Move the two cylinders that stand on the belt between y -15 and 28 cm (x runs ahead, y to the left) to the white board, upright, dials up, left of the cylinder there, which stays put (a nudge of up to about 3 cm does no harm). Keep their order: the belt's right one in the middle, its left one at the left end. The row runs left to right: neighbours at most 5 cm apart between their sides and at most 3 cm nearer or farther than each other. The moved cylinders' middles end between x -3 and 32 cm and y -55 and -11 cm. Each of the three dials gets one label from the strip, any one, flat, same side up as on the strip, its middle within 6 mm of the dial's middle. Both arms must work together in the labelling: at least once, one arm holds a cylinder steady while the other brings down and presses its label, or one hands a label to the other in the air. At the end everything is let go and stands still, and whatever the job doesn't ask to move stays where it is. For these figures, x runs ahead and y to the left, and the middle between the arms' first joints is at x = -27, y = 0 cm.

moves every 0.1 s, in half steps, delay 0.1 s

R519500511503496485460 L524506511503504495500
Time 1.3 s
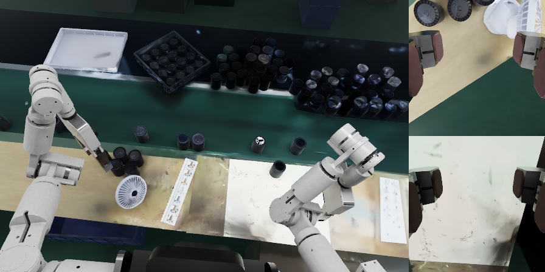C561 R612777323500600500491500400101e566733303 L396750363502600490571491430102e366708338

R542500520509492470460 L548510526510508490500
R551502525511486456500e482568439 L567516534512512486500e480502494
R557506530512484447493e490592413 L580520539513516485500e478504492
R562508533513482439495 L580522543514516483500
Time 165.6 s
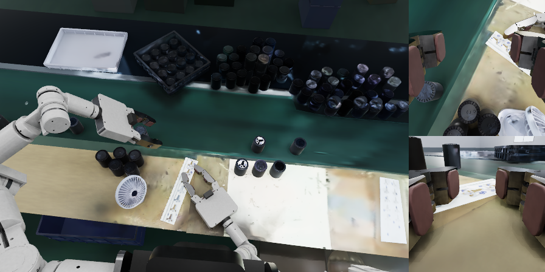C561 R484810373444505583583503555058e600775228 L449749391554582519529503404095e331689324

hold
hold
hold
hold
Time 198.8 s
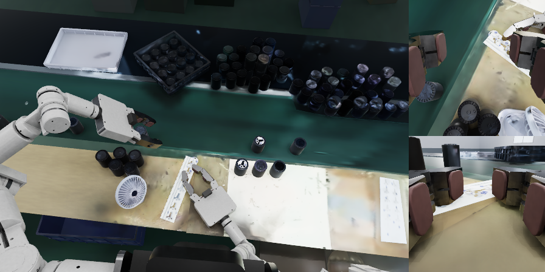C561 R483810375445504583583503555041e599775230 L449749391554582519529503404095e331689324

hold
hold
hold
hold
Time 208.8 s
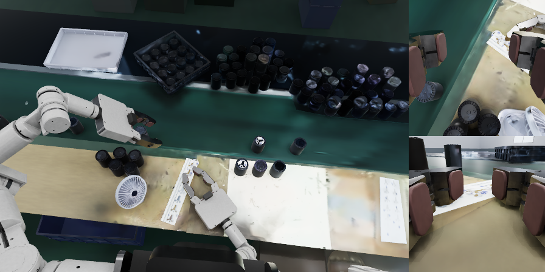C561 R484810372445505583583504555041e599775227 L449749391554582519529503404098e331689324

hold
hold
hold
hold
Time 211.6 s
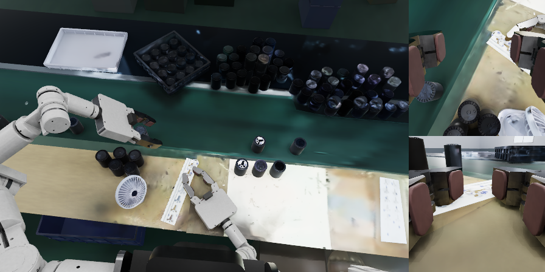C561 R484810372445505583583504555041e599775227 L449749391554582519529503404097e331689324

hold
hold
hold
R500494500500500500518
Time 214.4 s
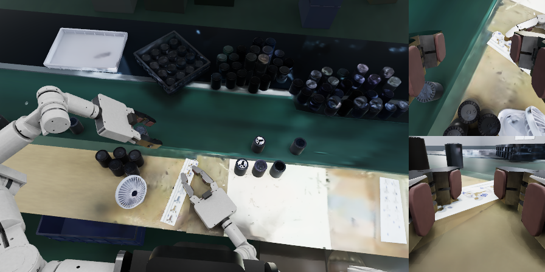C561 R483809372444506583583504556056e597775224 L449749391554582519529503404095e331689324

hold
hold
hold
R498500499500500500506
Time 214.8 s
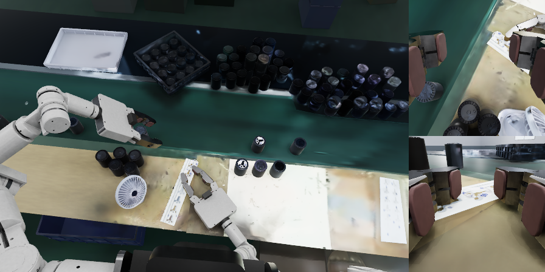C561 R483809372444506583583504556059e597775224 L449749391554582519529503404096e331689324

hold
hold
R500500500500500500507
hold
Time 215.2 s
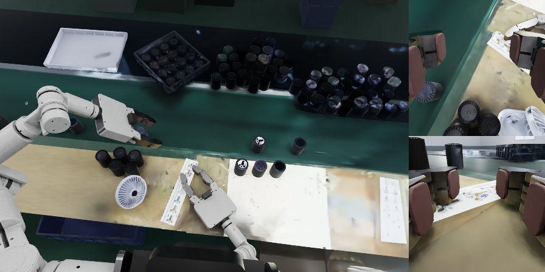C561 R482809372444506583583504556056e597775224 L449749391554582519529503404098e331689324

hold
R500500500500500500506
hold
hold
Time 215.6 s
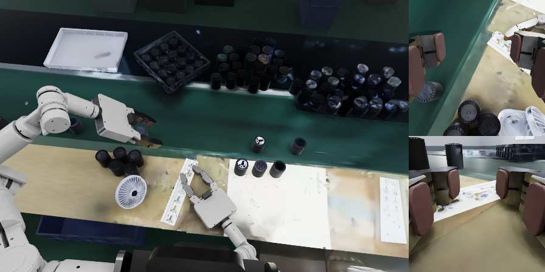C561 R482809372444506583583504556053e597775224 L449749391554582519529503404094e331689324

hold
hold
hold
hold
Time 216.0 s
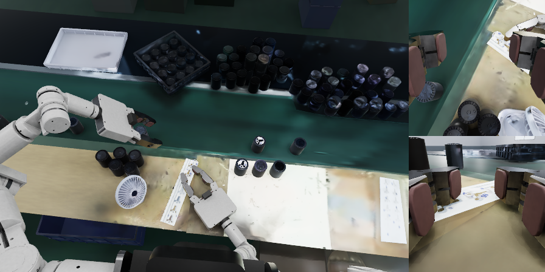C561 R482809372444506583583504556053e597775224 L449749391554582519529503404096e331689324

R500500500500500500506
hold
hold
R500500500500500500507
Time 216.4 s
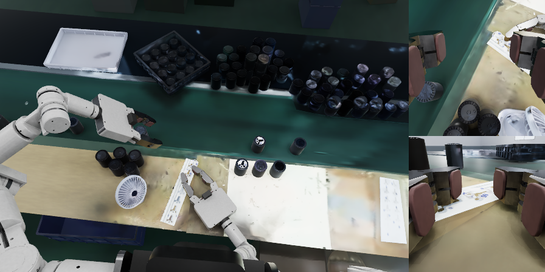C561 R482809372444506583583504556058e597775224 L449749391554582519529503404098e331689324

hold
hold
hold
hold
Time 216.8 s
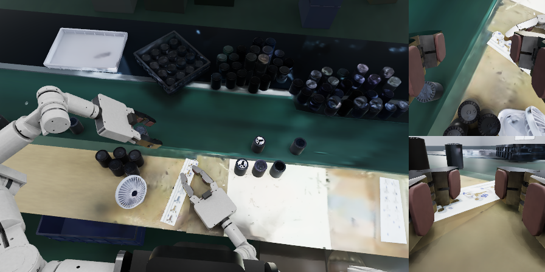C561 R482809372444506583583504556059e597775224 L449749391554582519529503404094e331689324

hold
hold
R500500500500500500506
hold
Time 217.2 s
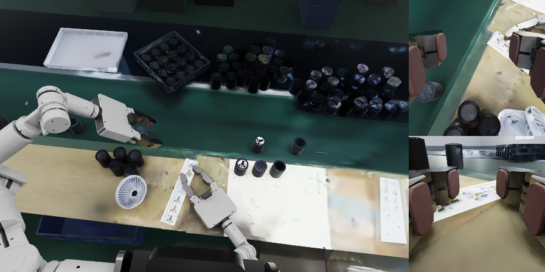C561 R482809372444506583583504556056e597775224 L449749391554582519529503404096e331689324

hold
R500500500500500500506
hold
hold
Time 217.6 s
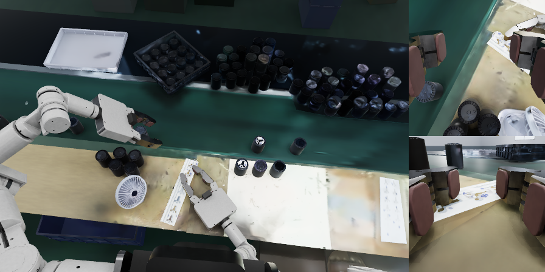C561 R482809372444506583583504556054e597775224 L449749391554582519529503404098e331689324

hold
R500500500500500500505
hold
hold
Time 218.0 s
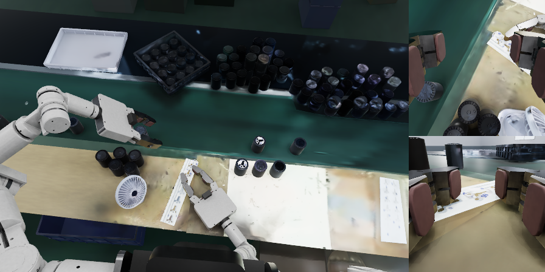C561 R482809372444506583583504556052e597775224 L449749391554582519529503404095e331689324

R500500500500500500507
hold
hold
R500500500500500500505
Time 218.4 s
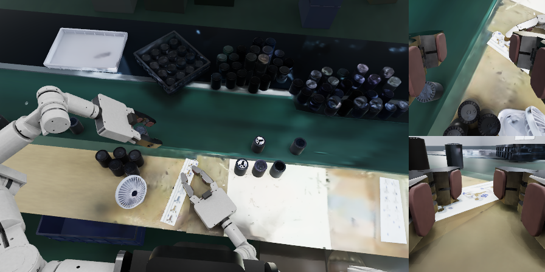C561 R482809372444506583583504556058e597775224 L449749391554582519529503404096e331689324

hold
hold
hold
R500500500500500500505
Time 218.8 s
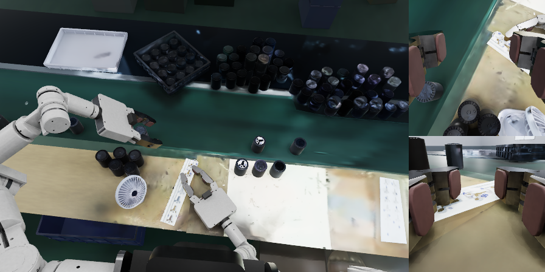C561 R482809372444506583583504556058e597775224 L449749391554582519529503404098e331689324

hold
hold
R500500500500500500507
hold
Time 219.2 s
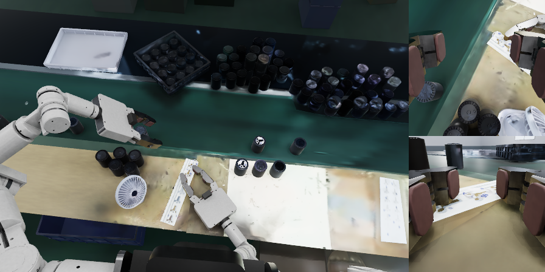C561 R482809372444506583583504556057e597775224 L449749391554582519529503404095e331689324

hold
R500500500500500500506
hold
hold
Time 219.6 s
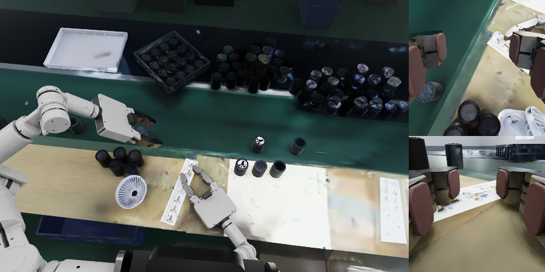C561 R482809372444506583583504556053e597775224 L449749391554582519529503404096e331689324

hold
hold
hold
hold
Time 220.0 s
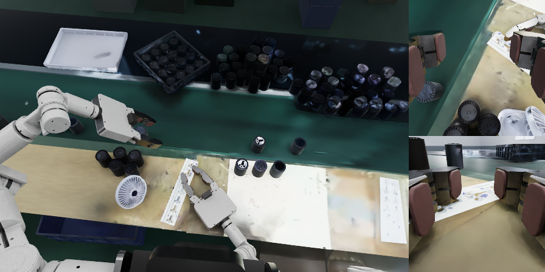C561 R482809372444506583583504556055e597775224 L449749391554582519529503404098e331689324

hold
hold
hold
R500500500500500500507
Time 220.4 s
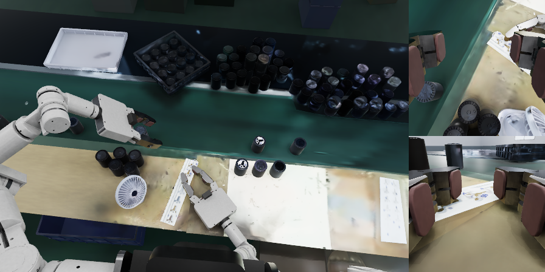C561 R482809372444506583583504556059e597775224 L449749391554582519529503404095e331689324

hold
hold
R500500500500500500506
hold
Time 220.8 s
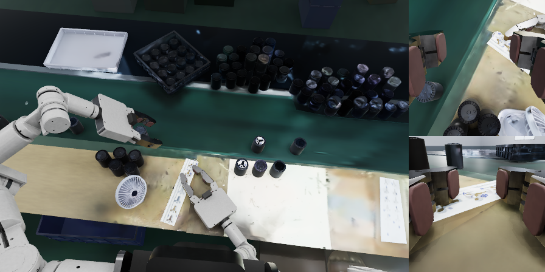C561 R482809372444506583583504556057e597775224 L449749391554582519529503404095e331689324

hold
R498500499500500500505
hold
hold
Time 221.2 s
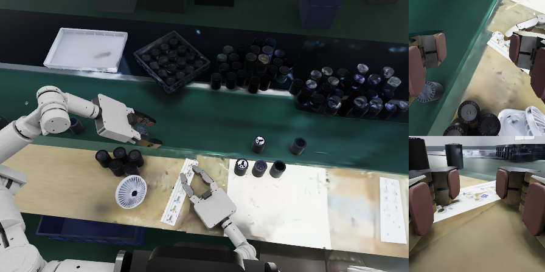C561 R482809372444506583583504556053e597775224 L449749391554582519529503404098e331689324

hold
R500500500500500500506
hold
hold
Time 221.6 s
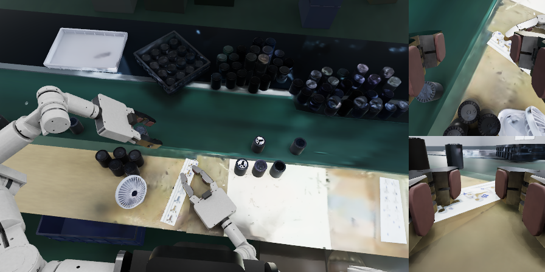C561 R482809372444506583583504556051e596775224 L449749391554582519529503404095e331689324

R500500500500500500507
hold
hold
R500500500500500500505
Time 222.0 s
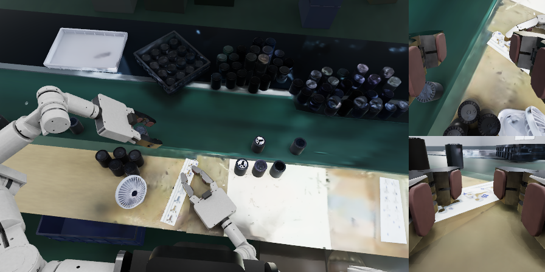C561 R482809372444506583583504556057e596775224 L449749391554582519529503404095e331689324

hold
hold
R500502500
R500504500500500500506
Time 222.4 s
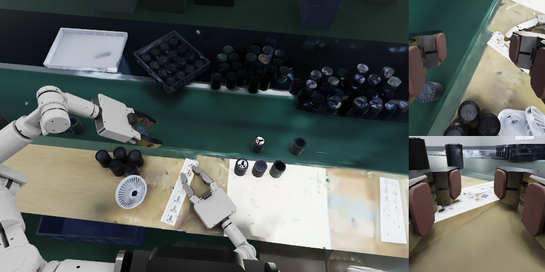C561 R482809372444506583583504556059e597775224 L449749391554582519529503404098e331689324

R500504500
R500506500
R500504500500500500506
R500504500
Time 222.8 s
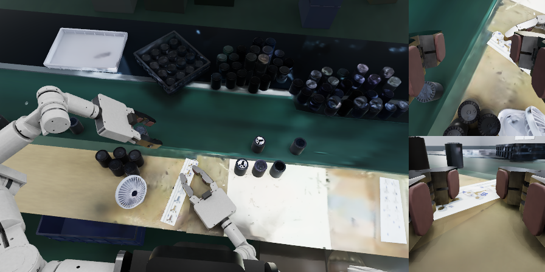C561 R482810372444506583583504556056e597775225 L449749391554582519529503404095e331689324

R500506500
R500504500500500500506
R500504500
R500504500
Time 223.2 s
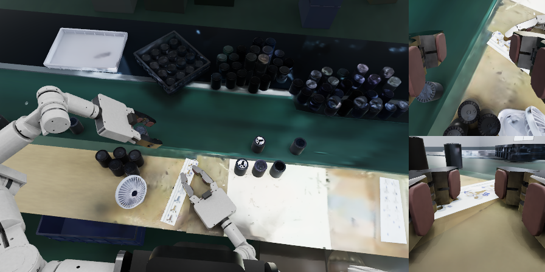C561 R482810372445506583583504555056e597775226 L449749391554582519529503404095e331689324

R502504501
hold
hold
hold
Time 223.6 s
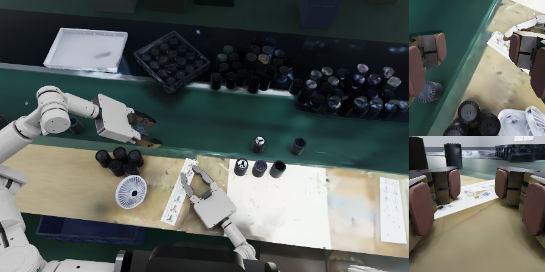C561 R482810373445506583583504555056e597775226 L449749391554582519529503404098e331689324

hold
hold
hold
hold
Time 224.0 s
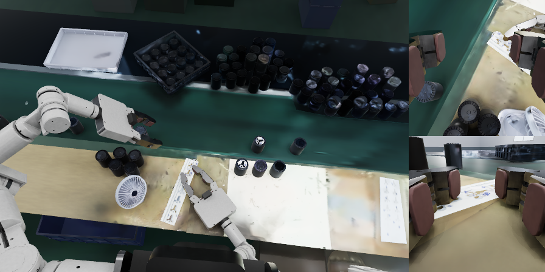C561 R482810373445506583583504555056e597775226 L449749391554582519529503404095e331689324

hold
hold
hold
hold
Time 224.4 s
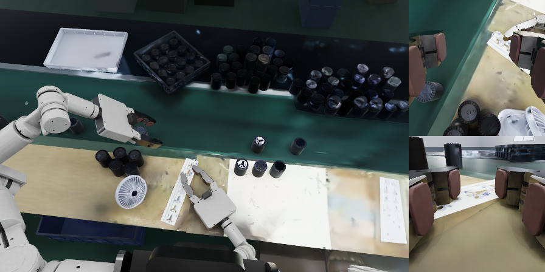C561 R482810373445506583583504555056e597775226 L449749391554582519529503404094e331689324

hold
hold
hold
hold
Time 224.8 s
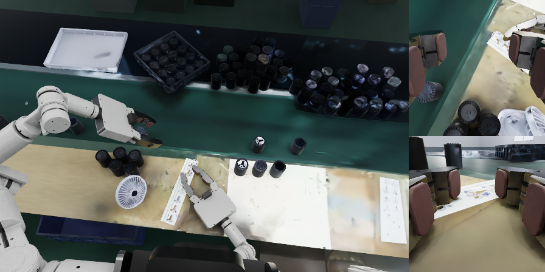C561 R482810373445506583583504555056e597775226 L449749391554582519529503404098e331689324

hold
hold
hold
hold
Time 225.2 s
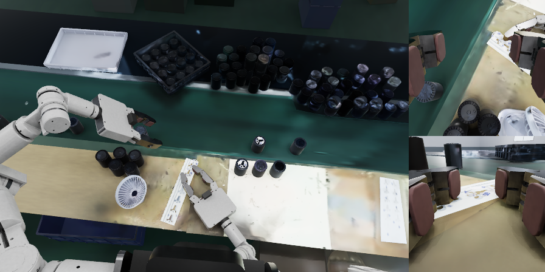C561 R482810373445506583583504555056e597775226 L449749391554582519529503404097e331689324

hold
hold
hold
hold
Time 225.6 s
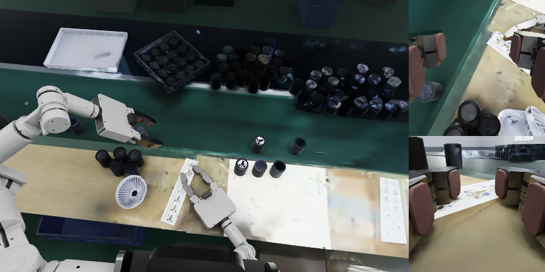C561 R482810373445506583583504555056e597775226 L449749391554582519529503404094e331689324

hold
hold
hold
hold
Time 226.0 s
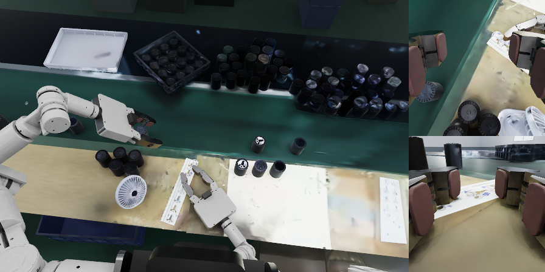C561 R482810373445506583583504555056e597775226 L449749391554582519529503404098e331689324

hold
hold
hold
hold
